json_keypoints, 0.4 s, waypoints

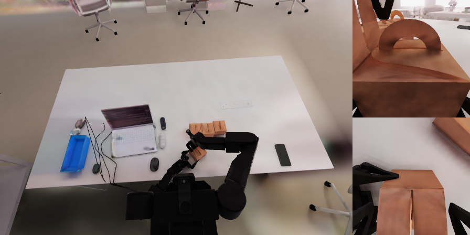R 374 -120 125, 1 1 -100, 54 -84 0, 93. L 322 -111 43, 55 -83 -10, -83 -55 0, 94. Camera 11 21 1311, 45 -1 -89, -6 -100 -2
{"right": {"points": [372.8, -121.3, 244.6, 343.9, -72.2, 124.8, 404.8, -167.3, 124.3]}, "left": {"points": [255.7, -11.9, 54.2, 274.2, -142.9, 42.5, 369.2, -79.9, 42.5]}}

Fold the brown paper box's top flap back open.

{"right": {"points": [347.4, -139.9, 245.0, 318.0, -89.8, 125.3, 379.9, -187.0, 124.9]}, "left": {"points": [255.6, -11.9, 54.2, 276.1, -141.6, 42.6, 367.1, -81.2, 42.5]}}
